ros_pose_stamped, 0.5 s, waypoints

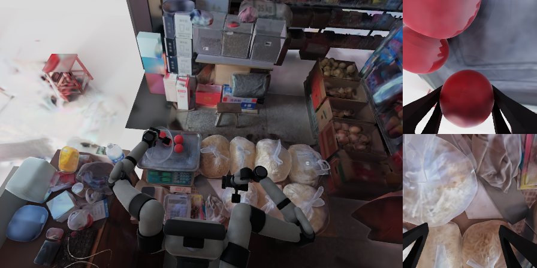R 308 -178 184, 0 4 -100, 1 100 4, 89. L 589 329 154, 29 22 -93, -95 20 -24, 54. Camera -113 -14 1318, 55 3 -83, 8 -100 2
right_pose: {position: {x: 0.3081, y: -0.1781, z: 0.1840}, orientation: {x: 0.006, y: 1.000, z: 0.021, w: 0.002}}
right_gripper: {position: 0.0890}
left_pose: {position: {x: 0.5891, y: 0.3292, z: 0.1543}, orientation: {x: -0.631, y: 0.754, z: -0.009, w: 0.182}}
left_gripper: {position: 0.0543}

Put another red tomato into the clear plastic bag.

left_pose: {position: {x: 0.5950, y: 0.3289, z: 0.1373}, orientation: {x: -0.631, y: 0.754, z: -0.014, w: 0.181}}
left_gripper: {position: 0.0683}
